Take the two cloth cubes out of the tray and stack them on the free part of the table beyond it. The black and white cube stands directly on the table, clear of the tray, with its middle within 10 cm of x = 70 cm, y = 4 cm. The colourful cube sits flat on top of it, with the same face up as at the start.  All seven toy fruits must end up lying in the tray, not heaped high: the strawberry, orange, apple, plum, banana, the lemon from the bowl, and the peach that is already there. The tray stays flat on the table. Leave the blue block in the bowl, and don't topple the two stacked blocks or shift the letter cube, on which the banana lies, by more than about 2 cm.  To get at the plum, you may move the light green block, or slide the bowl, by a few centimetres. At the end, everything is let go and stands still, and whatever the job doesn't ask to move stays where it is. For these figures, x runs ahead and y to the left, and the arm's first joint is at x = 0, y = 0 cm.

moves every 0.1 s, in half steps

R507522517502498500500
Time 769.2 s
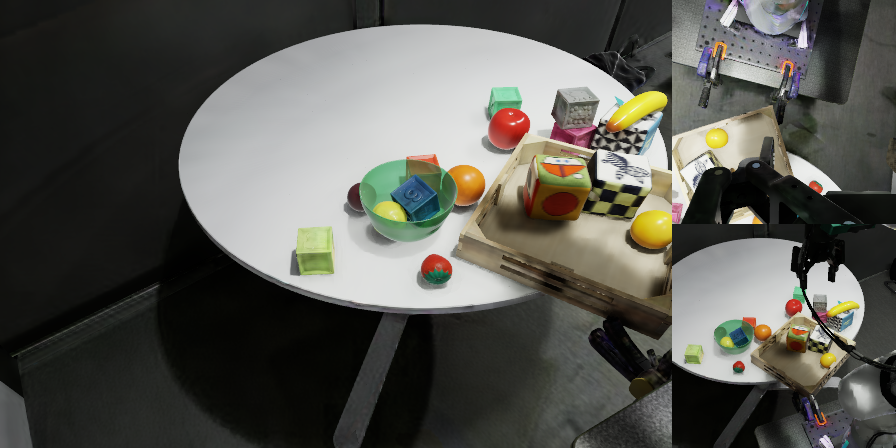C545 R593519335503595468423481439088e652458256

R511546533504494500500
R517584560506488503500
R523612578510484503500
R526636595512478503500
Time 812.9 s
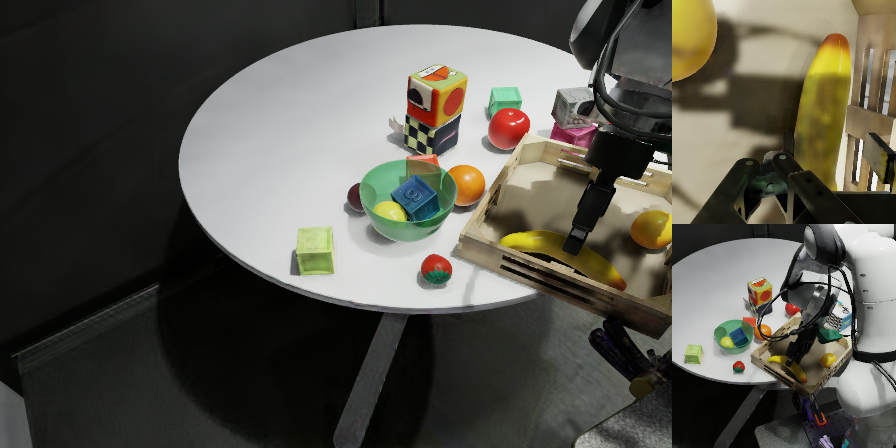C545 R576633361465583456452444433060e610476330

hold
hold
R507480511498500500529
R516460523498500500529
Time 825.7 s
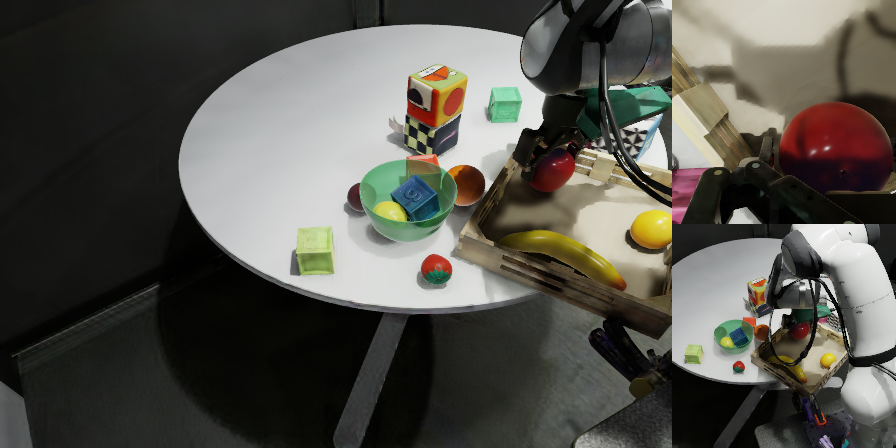C545 R581634406499600500408499460089e597482330

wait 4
R505478494498500498500
R507454487498500496500
R501414486498486496500
R493382483500474498500
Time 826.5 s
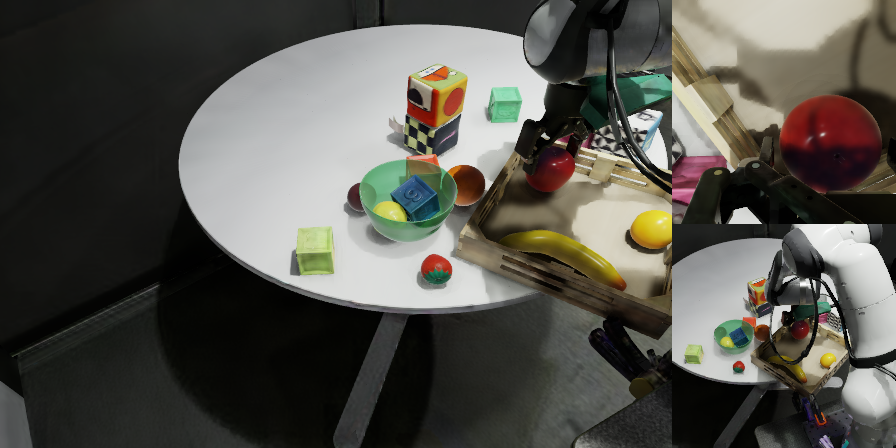C545 R581628406500600500410500456089e599479327

R468372479500448504500
R446374475501428508500
R422406477501412508500
R405436484503406506500
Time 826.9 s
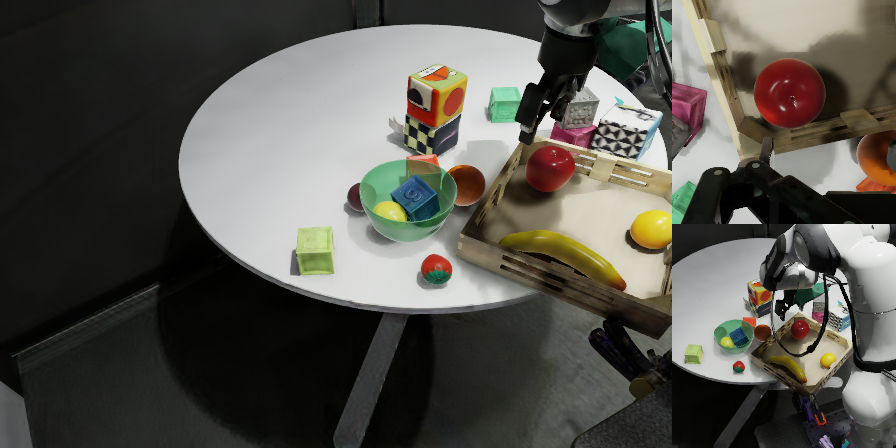C545 R571610404495600501430497428089e605470319

R393482489508404505500
R388518498510404503500
R397538503508416503500
R409548510508430503500
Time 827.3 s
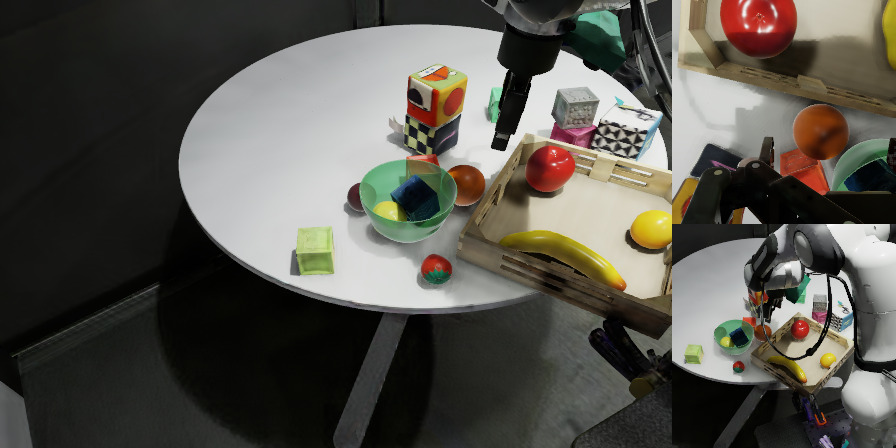C545 R553608399490600500470497405089e604470318

R430550518508450501500
R444548521508462501500
R470536517504478498500
R489522513502490498500
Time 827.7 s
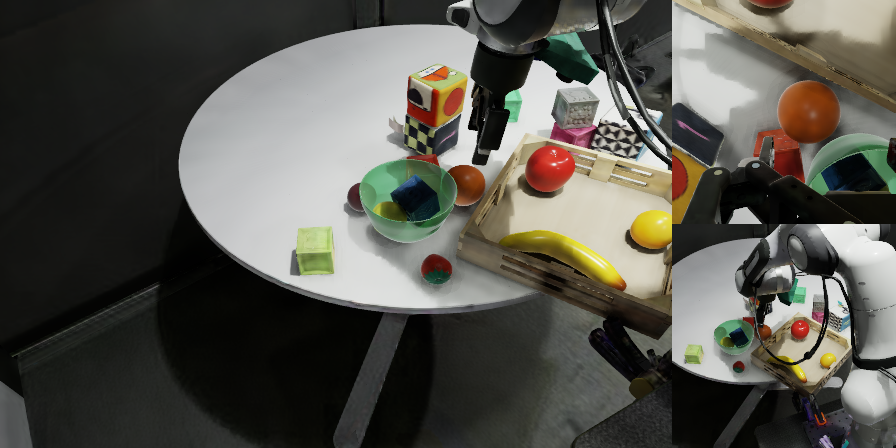C545 R546613398489599500487499401089e601473321

R501514516
R503512516
R501512516
R501512514
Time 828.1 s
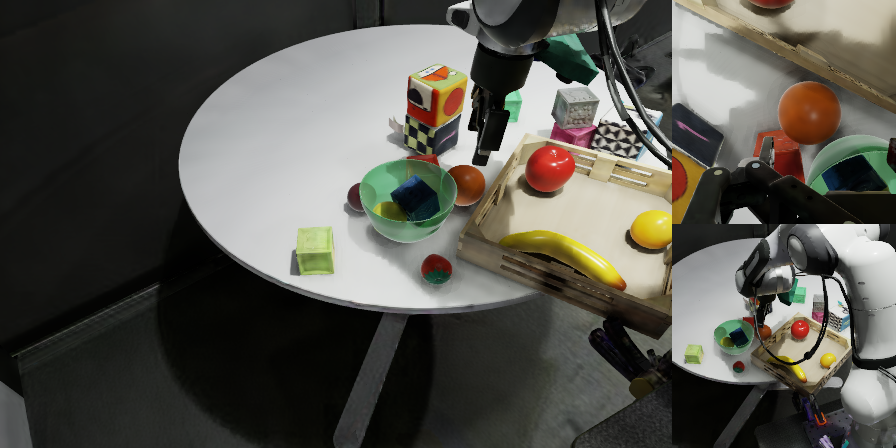C545 R546613398489599500487499401089e601473321

R499512514
R499512514
R499512514
R497510512
